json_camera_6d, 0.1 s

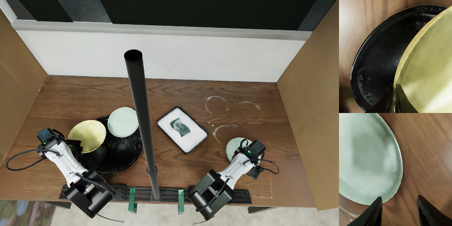R 330 252 939, 13 32 94, -50 84 -22, 40. L -417 186 886, 1 25 97, 8 -97 24, 3. Camera 987, 3 -55 -84
{"right": {"position": [0.330, 0.252, 0.939], "rotation": [0.853, 0.445, -0.273, -0.505, 0.836, -0.215], "gripper": 0.040}, "left": {"position": [-0.417, 0.186, 0.886], "rotation": [-0.996, -0.078, 0.035, 0.084, -0.966, 0.244], "gripper": 0.003}}

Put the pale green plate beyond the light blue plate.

{"right": {"position": [0.307, 0.223, 0.937], "rotation": [0.973, 0.123, -0.195, -0.172, 0.950, -0.261], "gripper": 0.040}, "left": {"position": [-0.417, 0.186, 0.886], "rotation": [-0.996, -0.077, 0.034, 0.083, -0.966, 0.244], "gripper": 0.000}}
